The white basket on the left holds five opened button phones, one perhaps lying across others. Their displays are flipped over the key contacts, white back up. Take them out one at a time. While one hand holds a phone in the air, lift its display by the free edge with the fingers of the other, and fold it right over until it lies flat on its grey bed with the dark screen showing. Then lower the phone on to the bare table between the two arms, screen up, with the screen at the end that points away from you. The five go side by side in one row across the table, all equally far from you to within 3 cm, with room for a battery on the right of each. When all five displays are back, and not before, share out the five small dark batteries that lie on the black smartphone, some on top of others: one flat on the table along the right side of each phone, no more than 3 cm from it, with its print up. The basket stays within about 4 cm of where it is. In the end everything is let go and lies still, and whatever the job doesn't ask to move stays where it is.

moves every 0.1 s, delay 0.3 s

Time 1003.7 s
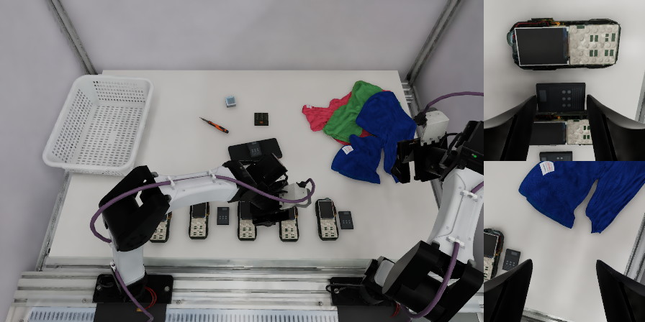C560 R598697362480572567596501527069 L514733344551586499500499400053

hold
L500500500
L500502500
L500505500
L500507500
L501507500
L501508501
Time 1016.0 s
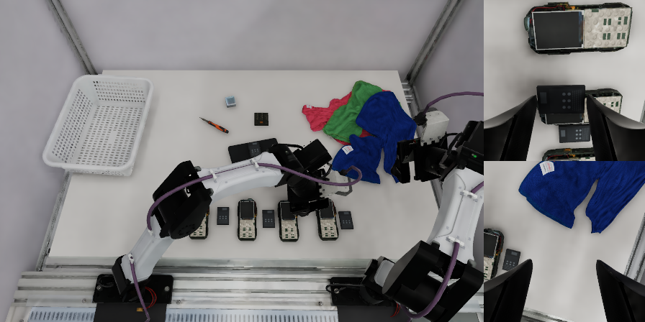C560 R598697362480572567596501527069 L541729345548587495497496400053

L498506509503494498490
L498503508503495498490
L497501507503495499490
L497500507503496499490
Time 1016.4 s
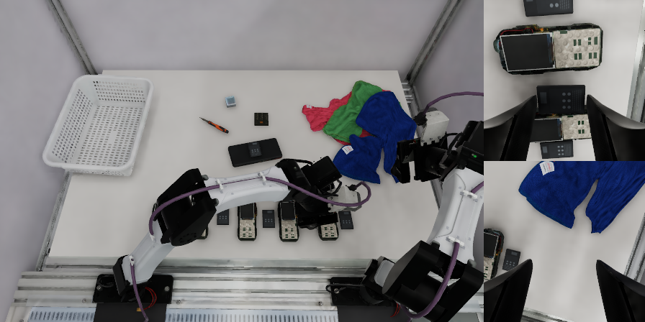C560 R598697362480572567596501527069 L544732341550587496497497400053

L497499507503496499490
L497499506502496499490
L496499506502496499490
L496498505502496500490
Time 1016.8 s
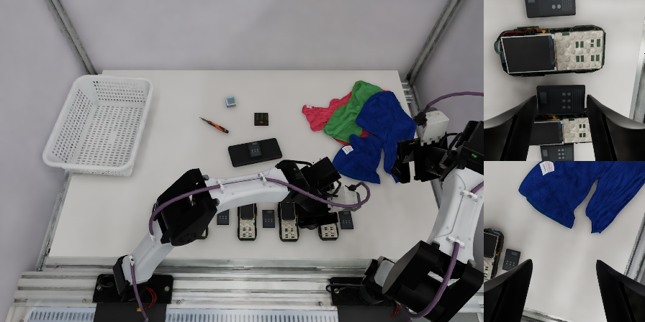C560 R598697362480572567596501527069 L544732341551586496497498400053

L498494505502497499490
L501491505502498498490
L501490504
L501491502
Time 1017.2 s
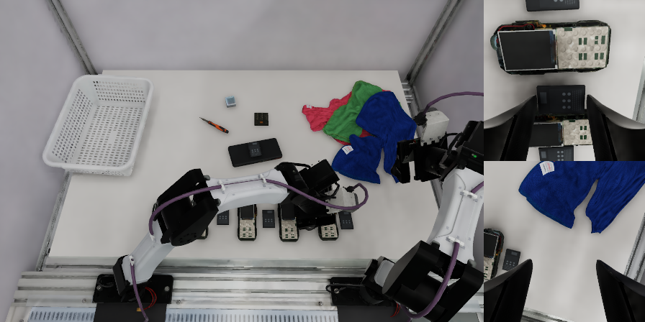C560 R598697362480572567596501527069 L543735342549587499500498400053

L500492501
L500495499
hold
L499503498
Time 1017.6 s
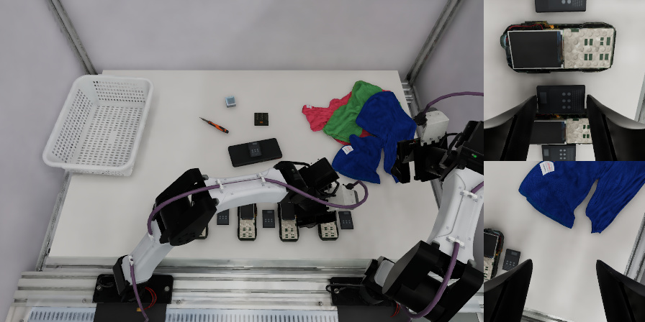C560 R598697362480572567596501527069 L543732343551586501501500400053

L499504498
L499503499
L500502499
hold
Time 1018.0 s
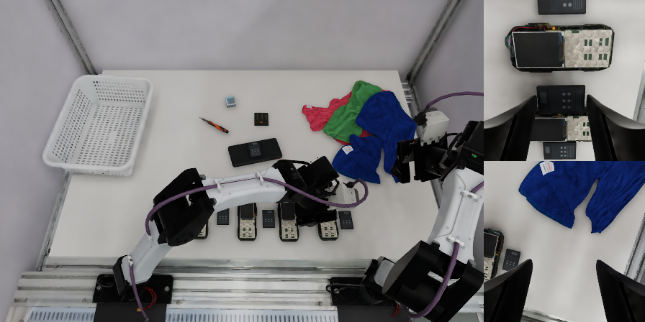C560 R598697362480572567596501527069 L543732343551586501501500400053

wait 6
L500503499
L500505499
L501509499
L501512499
L501512499
L500515499
L500516499
L500516499
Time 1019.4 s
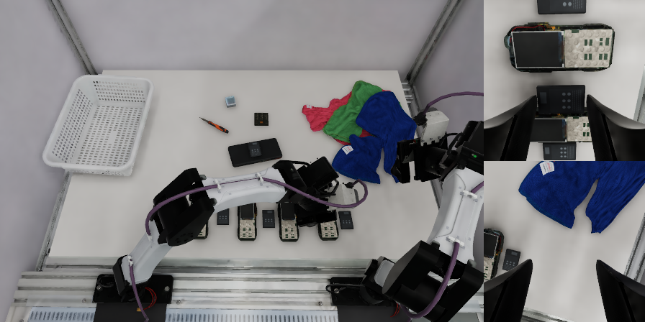C560 R598697362480572567596501527069 L543732343551586501501500400053

L500517499
L501518499
L501518499
L500517499
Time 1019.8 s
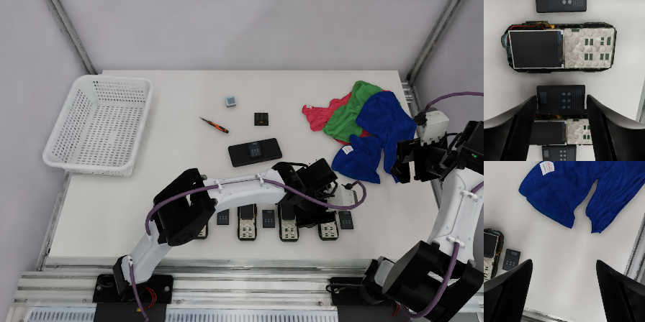C560 R598697362480572567596501527069 L543734343552586501501500400053

L500516499
L499516499
L499517498
L499517498
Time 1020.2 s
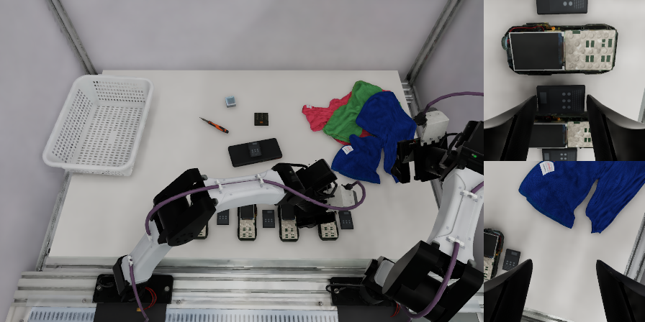C560 R598697362480572567596501527069 L543734343553585501501501400053

L498516498
L498512498
L499505499
L502498500
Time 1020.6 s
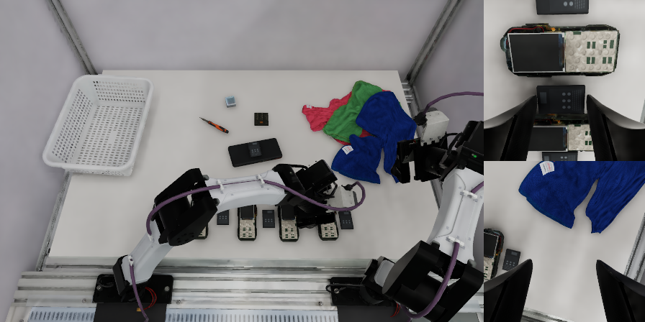C560 R598697362480572567596501527069 L543737343552586501501500400053

L502496500
L502496500
L502497501
L502497501
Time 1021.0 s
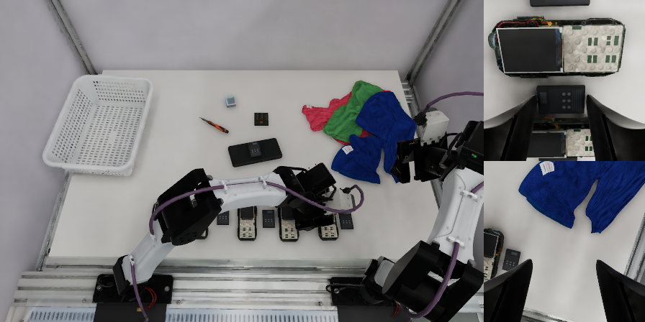C560 R598697362480572567596501527069 L543739343550586500501499400053

L502497500
L502497500
L502497501
L501497501
L501497501
L502497501
L502497501
L501497501
L501497501
L501497501
L501497500
L501498500
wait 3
L500500500
L500501500
hold
hold
L500501500500500500518
L500501500500500500518
L500501500500500500516
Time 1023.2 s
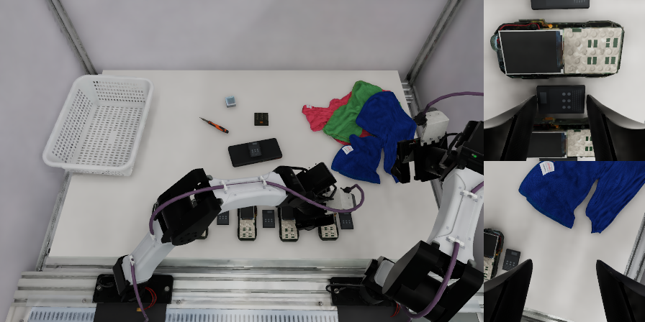C560 R598697362480572567596501527069 L543739343551586500501500400053

hold
L500488500
L500475500
L498460502
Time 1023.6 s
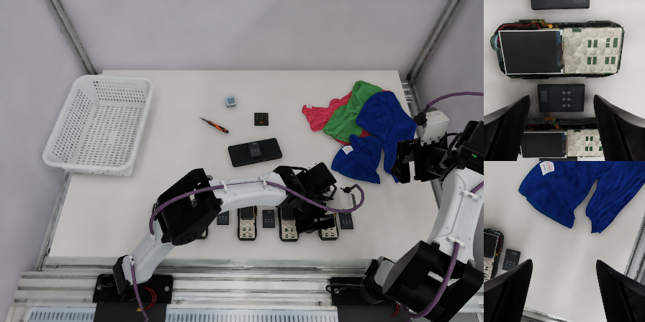C560 R598697362480572567596501527069 L543739343551586500501500400070

L495449504
L480456520499498501500
L466464538499497502500
L450474560500495502500
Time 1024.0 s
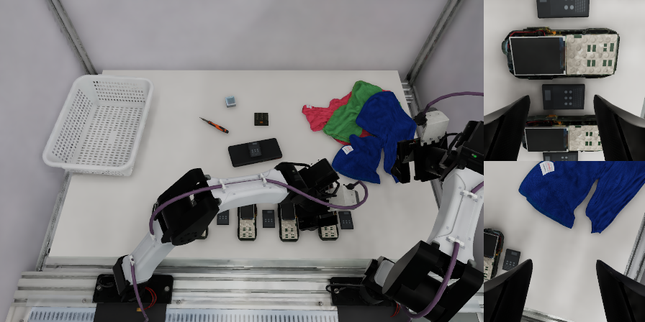C560 R598697362480572567596501527069 L545732344552586501501500400070

L443481574500494502500
L442486576501494502500
L446487573501496501500
L450495569501498500500
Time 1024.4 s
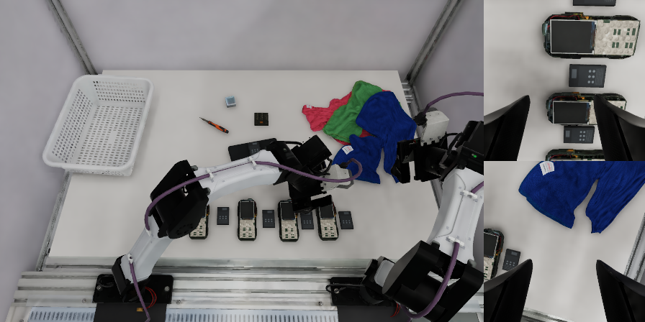C560 R598697362480572567596501527069 L535726360551586503508499400070

L451506567499499501500
L452522562497499502500
L453533557495499504500
L465530535494500504500
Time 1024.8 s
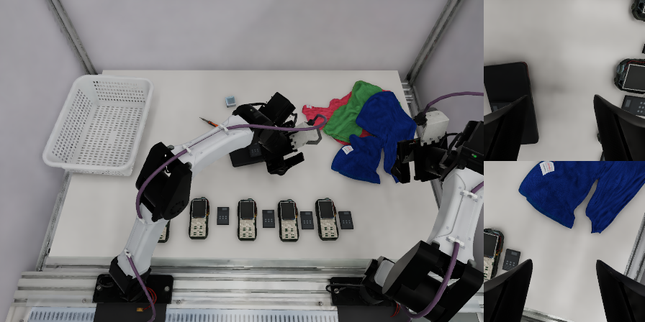C560 R598697362480572567596501527069 L519719386553584512517503402070

L479521516495502503500
L491516499496503502500
L501514491496504501500
L502518491497504501500
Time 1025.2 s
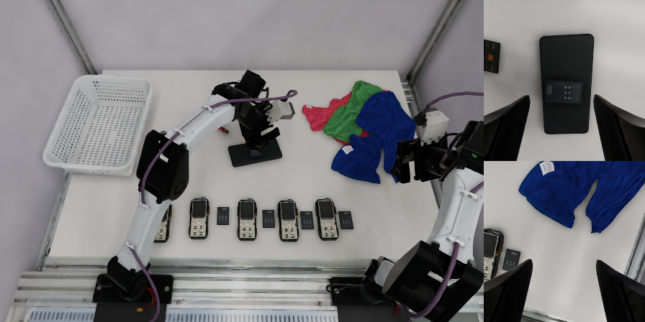C560 R598697362480572567596501527069 L505727404551585514523502403070

L501523491497503501500
L501526491497503501500
L500528490496503502500
L501524492497502501500
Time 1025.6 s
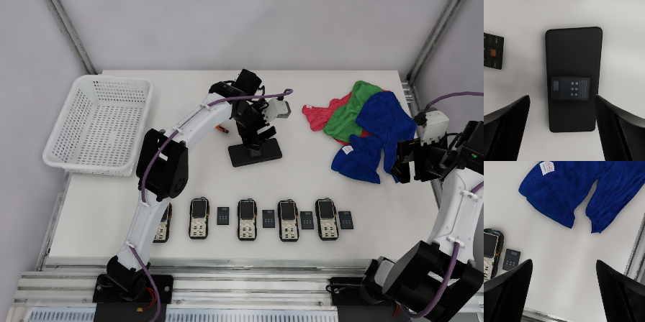C560 R598697362480572567596501527069 L505727404552585513522502402070

L501524493497502501500
L500525491496502502500
L499523490496502502500
L500520490496502502500
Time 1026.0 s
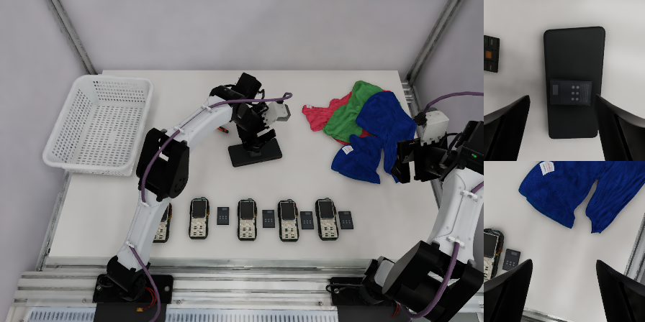C560 R598697362480572567596501527069 L505731404552585513521502402070

L499520489495502502500
L499518490495502502500
L499518490495502502500
L499518490496502502500
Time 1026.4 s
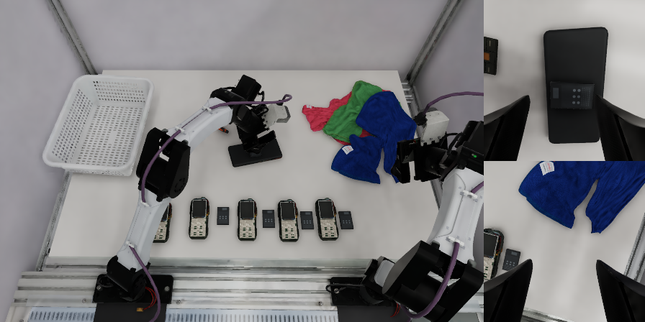C560 R598697362480572567596501527069 L505732404552584513521502402070

L499517490496502502500
L499513492497502502500
L501506495
L501500498
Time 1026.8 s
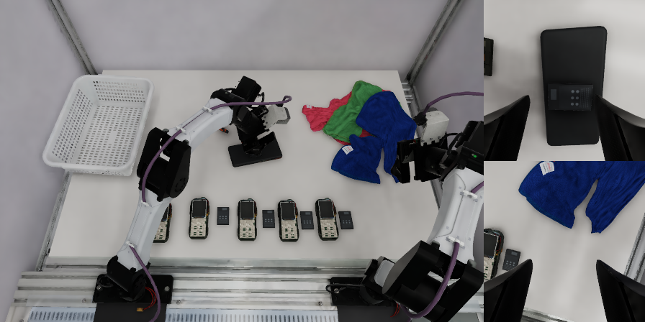C560 R598697362480572567596501527069 L505735403551585511521500402070

L501498498
L501498498
L501498498
L500499499
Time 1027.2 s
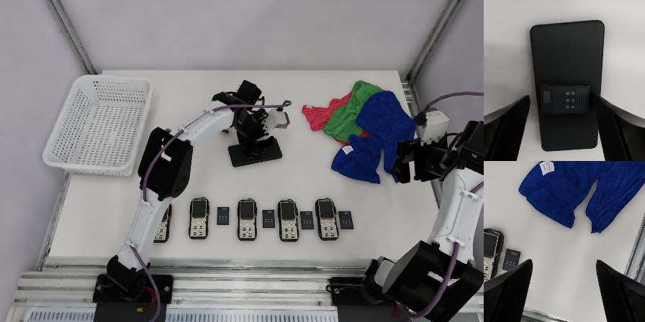C560 R598697362480572567596501527069 L505737402551586509519499402070

L500498499
L500499499
L500499499
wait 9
L500498499
L500497499
L500497499
L500497499
L499497499
L499497500
L499497500
L499497500
L500497500
L500497501
L500497502
L500497502
L500497504
L500497504
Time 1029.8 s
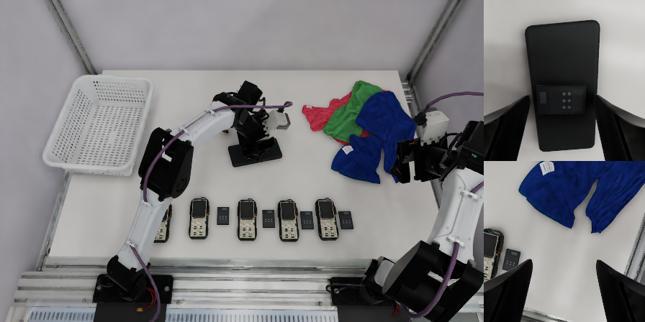C560 R598697362480572567596501527069 L505737401550586508519498402070

L500497504
L500497504
L500497504
L500497504
L500497504
L500497504
L500498504
L500499503
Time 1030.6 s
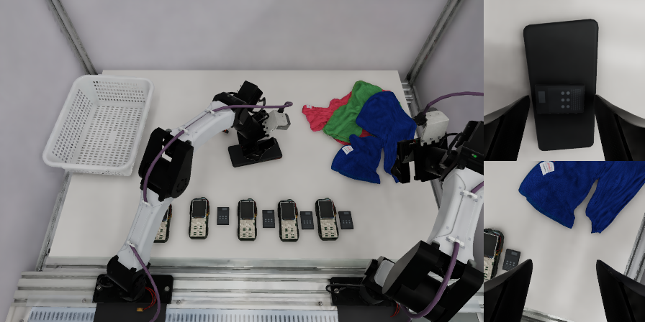C560 R598697362480572567596501527069 L505737401550586507519498402070

L500499503
L500499503
L500499503
L500499502
L501499502
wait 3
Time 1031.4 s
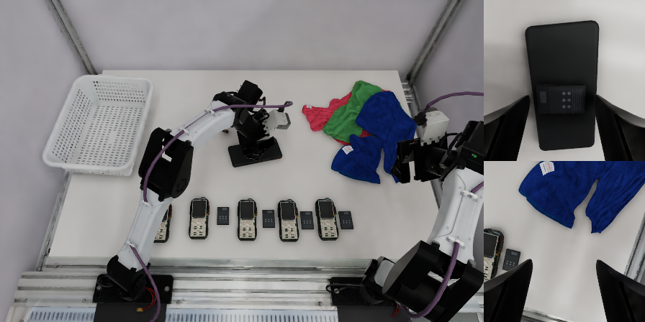C560 R598697362480572567596501527069 L505736401551586508519498402070

hold
hold
L499500500500500500474
L499500500500500500474
L499500500500500500480
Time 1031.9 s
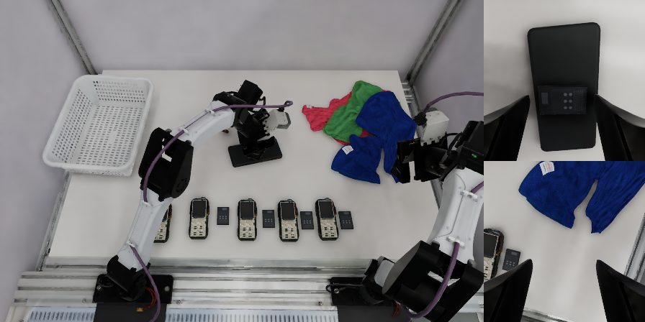C560 R598697362480572567596501527069 L506736401551586509519499402070

L500500499499500500492
L500500499499500500492
L500500499500500500492
hold
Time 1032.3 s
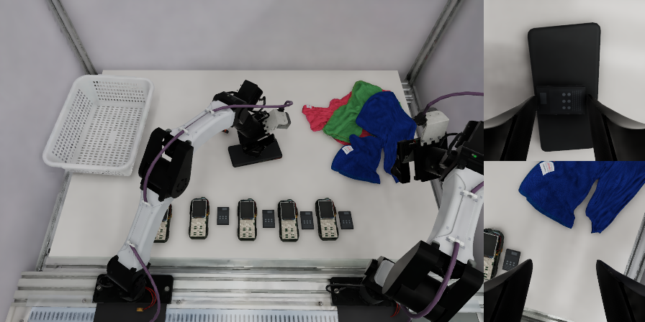C560 R598697362480572567596501527069 L506736401551586509519499402053

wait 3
L499492499
L499484499
L495474495
L491465490
L476465473500502501490
L461470458500504501490
L445483441499506502490
L440490439500507501490
